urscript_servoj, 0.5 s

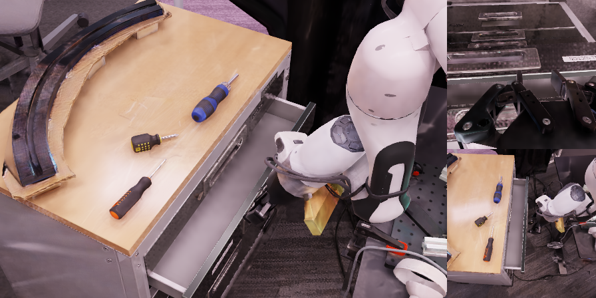R joints 62 39 -32 -155 -2 213 47, 435 154 -114, 49 -2 -87, 11 99 3, 44. Camera 199 846 827, 28 -63 -72, -91 -41 0
servoj([1.0739, 0.6873, -0.5622, -2.7113, -0.0275, 3.7115, 0.8279])
rq_move(120)

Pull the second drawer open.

servoj([0.6798, 0.5026, -0.3799, -2.5058, -0.3006, 3.2825, 0.7564])
rq_move(122)
